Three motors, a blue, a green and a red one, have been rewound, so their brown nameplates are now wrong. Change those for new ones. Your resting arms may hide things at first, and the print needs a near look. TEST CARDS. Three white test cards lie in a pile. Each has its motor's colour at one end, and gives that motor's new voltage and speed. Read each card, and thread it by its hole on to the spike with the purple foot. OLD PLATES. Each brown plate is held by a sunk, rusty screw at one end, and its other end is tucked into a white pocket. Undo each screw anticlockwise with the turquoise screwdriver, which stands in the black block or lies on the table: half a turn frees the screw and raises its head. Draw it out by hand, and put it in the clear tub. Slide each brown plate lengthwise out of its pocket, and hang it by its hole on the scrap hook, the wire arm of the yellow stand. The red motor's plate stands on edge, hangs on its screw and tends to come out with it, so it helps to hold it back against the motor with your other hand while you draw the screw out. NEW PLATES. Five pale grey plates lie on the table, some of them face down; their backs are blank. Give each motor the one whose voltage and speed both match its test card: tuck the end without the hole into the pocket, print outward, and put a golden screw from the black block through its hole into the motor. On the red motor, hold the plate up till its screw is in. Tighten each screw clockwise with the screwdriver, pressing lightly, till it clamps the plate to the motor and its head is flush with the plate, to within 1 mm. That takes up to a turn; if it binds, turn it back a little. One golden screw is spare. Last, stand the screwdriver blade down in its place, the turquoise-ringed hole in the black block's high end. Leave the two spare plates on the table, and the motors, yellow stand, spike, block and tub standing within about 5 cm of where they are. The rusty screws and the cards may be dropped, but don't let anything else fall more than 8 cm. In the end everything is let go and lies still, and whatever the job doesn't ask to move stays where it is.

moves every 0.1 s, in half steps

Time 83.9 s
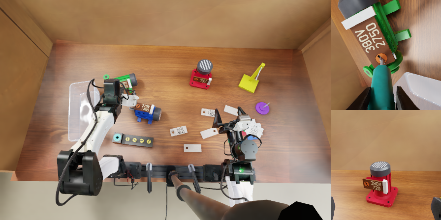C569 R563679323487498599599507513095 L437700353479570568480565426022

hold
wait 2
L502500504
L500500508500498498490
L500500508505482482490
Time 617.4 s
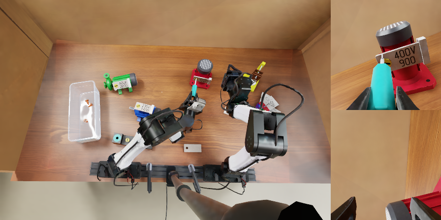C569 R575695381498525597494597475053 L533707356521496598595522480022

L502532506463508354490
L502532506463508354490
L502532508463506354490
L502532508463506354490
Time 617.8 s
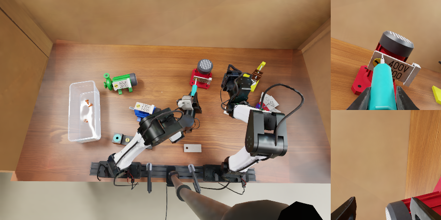C569 R575695381498525597494597475053 L533707356522496598583448480022

L502532508463506354490
L502530508471506395490
L502532508481504439490
L502532508489502475490
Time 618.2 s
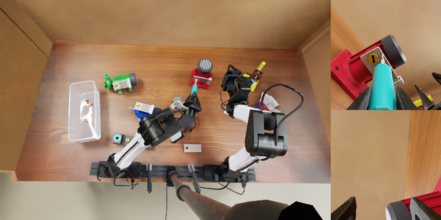C569 R575695381498525597494597475053 L533707356522496598544411487022

L502530508494500492490
L502530508
L502530508496500504490
L502526506496500506490
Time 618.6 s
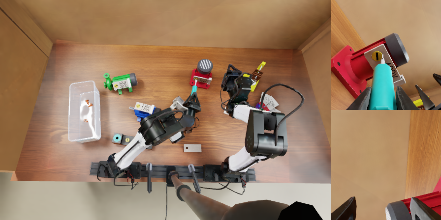C569 R575695381498525597494597475053 L533710356522498598541410489022

L502516504
L500504504
L500502504
hold
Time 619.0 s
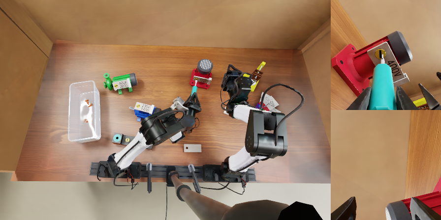C569 R575695381498525597494597475053 L534711356522498598542410489022

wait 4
L498500504
L496500506500500498490
L496502508
L498502508500500494490
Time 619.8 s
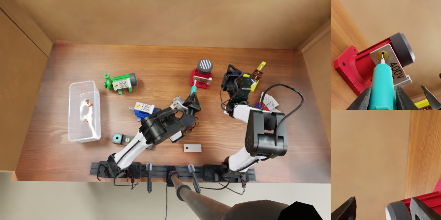C569 R575695381498525597494597475053 L533712358521499598543410490022

L502500506
L504498502500502494490
L502496500500502494490
hold
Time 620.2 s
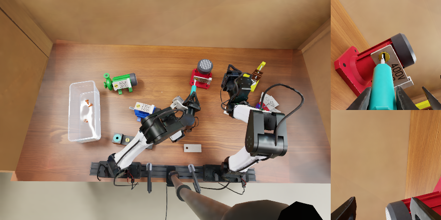C569 R575695381498525597494597475053 L533712358520499598542410490022

hold
hold
hold
hold
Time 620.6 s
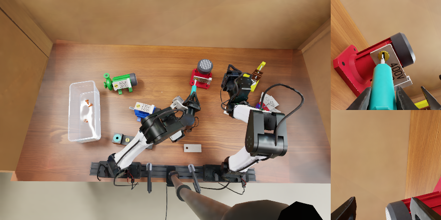C569 R575695381498525597494597475053 L533712358521499598541409490022

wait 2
L500498500
L502496502
L502496502
L502496504
L502496506
L502496508
L504496508
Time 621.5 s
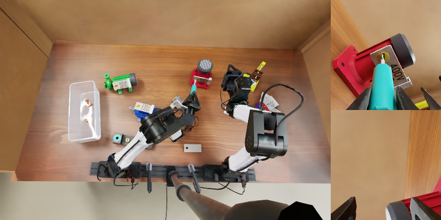C569 R575695381498525597494597475053 L533711359521499598540409490022

L504498506
L506498506
L506498506
L506498506
L506498506
L506498506
L504498506
L504498506
L504498506
L504498506
L504498506
L506498506
L506498504
L504498504
L504488506504502498490
L504478506506502494490
L504478504506502494490
L504480504504502494490
L504480504504502494490
L504478502506502494490
L506478502506502494490
L506478502506502494490
L504488502502502498490
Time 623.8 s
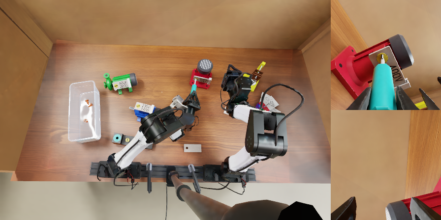C569 R575695381498525597494597475053 L533711359521498598539409489022

L504494502502500500490
L504498502500500502490
L504504502
L504502502
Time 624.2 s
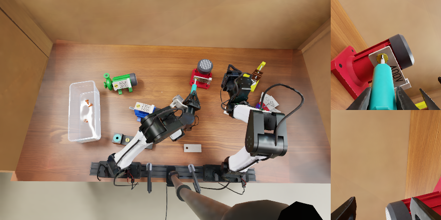C569 R575695381498525597494597475053 L533711359521498598540409489022

L504502500
L504502500
hold
L504502500
L504502500
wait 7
L502500502498504502490
L498500504496506500490
L498500504506506536490
L500500504516504573490
L500500504523504605490
